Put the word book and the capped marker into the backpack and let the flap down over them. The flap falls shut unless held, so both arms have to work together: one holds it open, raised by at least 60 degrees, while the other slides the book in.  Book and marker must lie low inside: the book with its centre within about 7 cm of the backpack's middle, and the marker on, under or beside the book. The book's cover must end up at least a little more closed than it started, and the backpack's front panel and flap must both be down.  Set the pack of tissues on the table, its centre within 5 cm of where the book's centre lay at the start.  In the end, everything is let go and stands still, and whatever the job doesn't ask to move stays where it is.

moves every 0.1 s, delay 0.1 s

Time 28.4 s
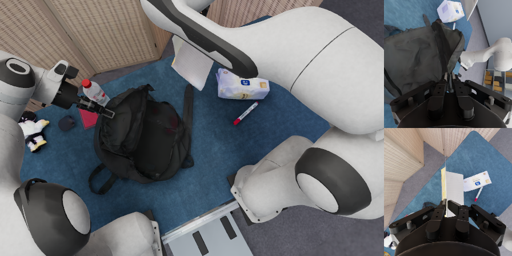C573 R495647375506599516593500463007e564591269 L432686317575563482556424467008e435592236

R486506451502501504493 L479500513495503483493
R486506446503502505493 L482500512496502485493
R491505458504502505493 L488499509498502490493
R491505459504502506493 L489499508499502491493
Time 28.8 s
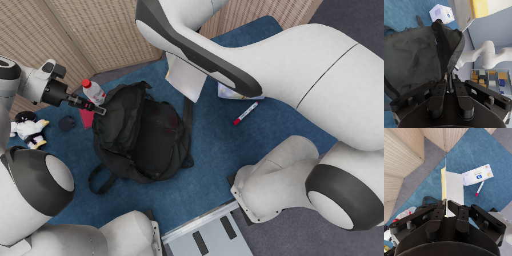C573 R490649361505599515593501464007e568591263 L425687320585548478541414470008e426596247

R490507459505502506493 L490498507499501492493
R487508455505502507493 L489498507499501491493
R489507463504502506493 L491498506499501492493
R489507461504502506493 L492499505499501493493
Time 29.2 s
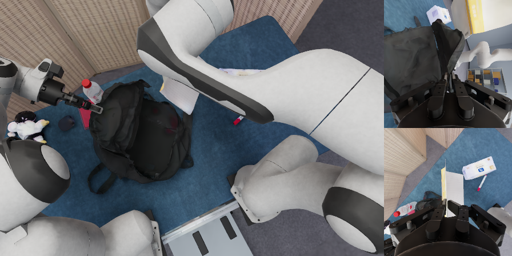C573 R487650352501599516593505463007e573592258 L423687320587544477537412471008e423599251

R489508460504502506493 L493500505500501493493
R486509455505502506493 L493499505500501494493
R489507463505502506493 L494499505500501494493
R489507462505502506493 L495499504500500495493
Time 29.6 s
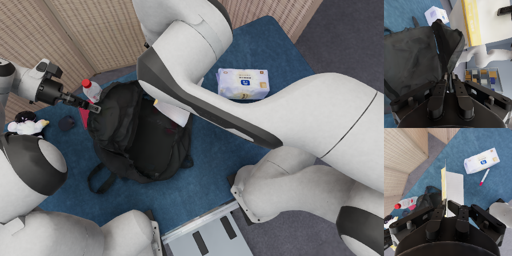C573 R483651341498598518593508463007e577594253 L422687321588541476534410472008e421600253

R489507460504502507493 L495499504500500495493
R487508456504502507493 L496499504500500496493
R490507465504502506493 L496499504500500496493
R490507464504502506493 L497499504500500496493
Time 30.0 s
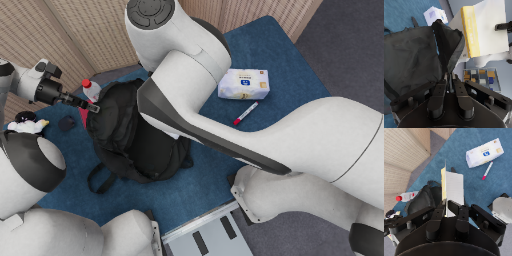C573 R479653328495598519592512464007e582597248 L421687321589539476532410472008e420601254

R491507465504502506493 L497499503500500497493
R490507465504502506493 L497499503500500497493
R491507468504502506493 L497498503501500497493
R493506476504502506493 L498499503
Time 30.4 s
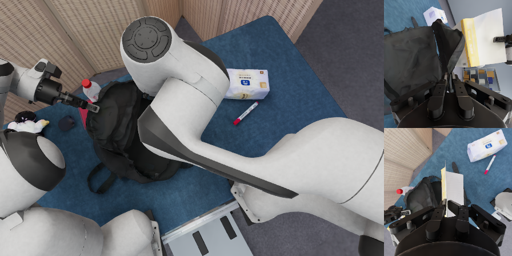C573 R477654319492598520592515464007e585598245 L421687321589538476531409472008e420602255

R495505481503503505493 L499499502
R496504484503503505493 L500499502
R496504486503502505493 L501499502
R496504486503502504493 L501499501
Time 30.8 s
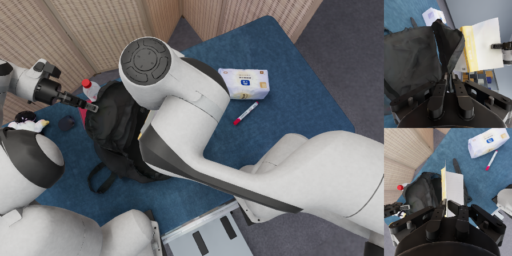C573 R475655314490597522591517463007e588600243 L420687322590536476529409472008e419602256

R496504487503502504493
R496504487503502504493
R496504488503502504493
R496503490502502504493
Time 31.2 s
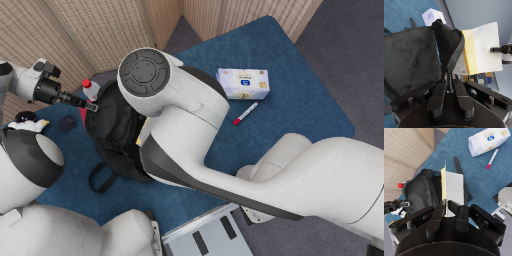C573 R474656310490597522591518463007e588601243 L420687322590536476529409471008e418602256

R497503492502502504493
R498502495502502504493
R499502497502502504493
R499502497502502504493
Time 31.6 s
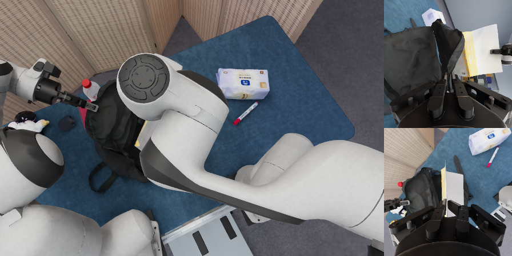C573 R474656309489597522591519463007e589601242 L420687322590536476529409471008e418602256

R499502497502502504493
R500502497502501503493
R500502497
R501501499
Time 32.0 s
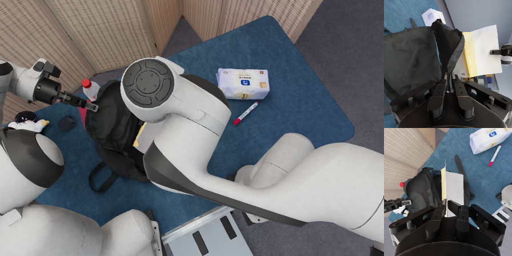C573 R473656308487596524590522462007e590602242 L420687322590536476529409471008e418602256

hold
hold
hold
hold
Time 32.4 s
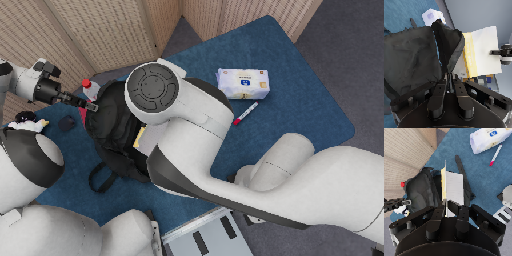C573 R474656308486596524590523462007e591602241 L420686322590536476529409471008e418602256

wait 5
R494512503
R488524505
R484537506
R482545507
R481548507
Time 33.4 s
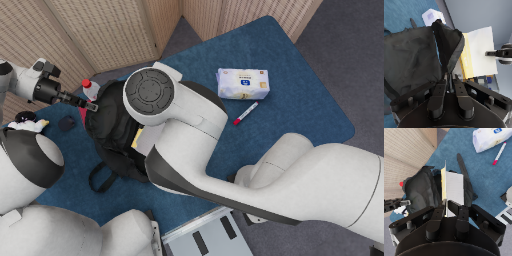C573 R471662309485596525590523463007e589601242 L420686322590536476529409471008e419602255

R487535506
R491535507
R494536507501502499493
R497539507
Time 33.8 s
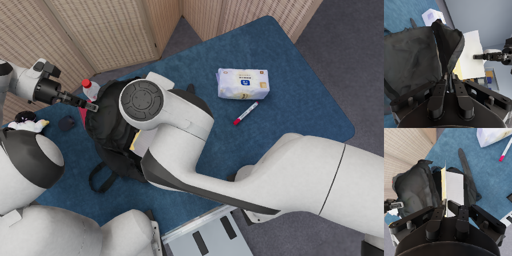C573 R466675309486596523590522463007e584598246 L420686322590536476529409471008e419602255

R500541507
R500541507
R500540508
R494539510503501502493
